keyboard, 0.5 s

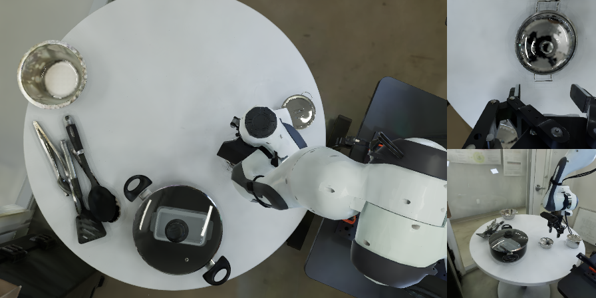R 74 1314 102, 1 100 0, -87 1 49, 74. Camera 1393, -1 100 5, 100 1 0

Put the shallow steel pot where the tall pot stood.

> f28 s2
